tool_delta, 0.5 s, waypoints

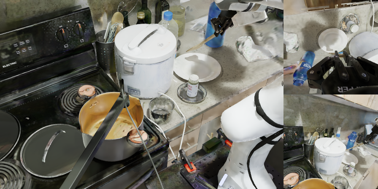R 311 674 1104, -14 95 28, -90 -1 -44, 21. Camera 928, 0 68 74, 100 1 0

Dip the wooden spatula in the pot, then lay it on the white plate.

R465486584500490504479
